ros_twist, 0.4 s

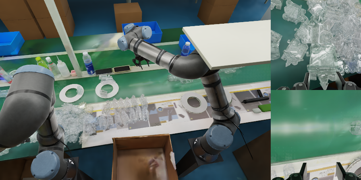R 610 -161 205, -24 -34 -91, 9 -94 33, 52. L 182 625 123, 30 -49 -82, -16 -87 47, 47. Camera -221 47 960, 63 -10 -77, -16 -99 0

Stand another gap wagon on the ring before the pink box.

right_twist: {linear: {x: 0.000, y: 0.000, z: 0.000}, angular: {x: 0.00, y: 0.00, z: 0.00}}
right_gripper: {position: 0.052}
left_twist: {linear: {x: 0.014, y: -0.004, z: 0.033}, angular: {x: -0.23, y: 0.45, z: 0.47}}
left_gripper: {position: 0.007}
